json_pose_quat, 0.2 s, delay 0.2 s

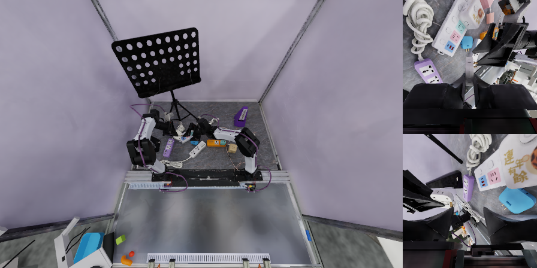R 274 145 120, 20 81 -55, -1 -56 -83, 80. L 272 227 167, 15 -69 -71, -22 -72 66, 16. Camera -151 35 941, 48 0 -88, 0 -100 -1
{"right": {"position": [0.274, 0.145, 0.120], "rotation": [0.466, -0.879, 0.052, -0.088], "gripper": 0.080}, "left": {"position": [0.272, 0.227, 0.167], "rotation": [0.365, 0.921, -0.077, 0.110], "gripper": 0.016}}

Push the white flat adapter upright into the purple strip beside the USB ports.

{"right": {"position": [0.275, 0.145, 0.110], "rotation": [0.454, -0.885, 0.054, -0.090], "gripper": 0.079}, "left": {"position": [0.271, 0.225, 0.169], "rotation": [0.374, 0.918, -0.081, 0.106], "gripper": 0.001}}
